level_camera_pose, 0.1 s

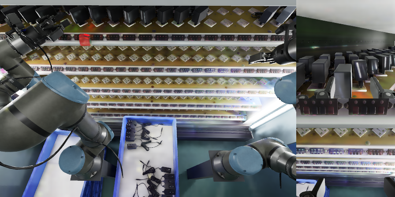R 481 531 471, -2 87 49, 100 1 2, 88. L -358 419 613, 76 -10 65, 65 0 -76, 56. Camera 956, -1 88 48, 100 1 0
R620633368498587549600501502088 L410605403576490565565500424056

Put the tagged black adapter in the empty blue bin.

L410605404577490564564500423056
